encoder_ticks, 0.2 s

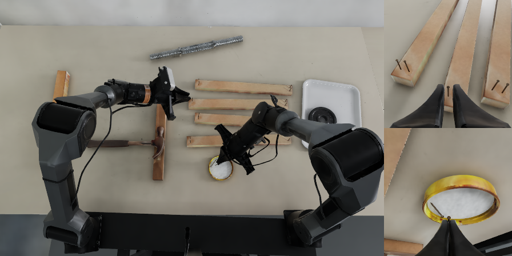R joints 24 105 -46 46 51 48, 188 -90 46, -30 46 -84, -85 -52 2, 0. L joints -15 125 -69 89 -51 -44, 399 18 63, 17 -83 -53, -98 -21 1, 9. Camera 1 4 851, 34 -1 -94, -2 -100 0
2326,3243,1530,2567,2625,2597,0,1874,3472,1265,3062,1471,1550,9

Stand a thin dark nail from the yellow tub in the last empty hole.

2323,3239,1520,2568,2639,2597,0,1878,3465,1274,3059,1467,1551,8
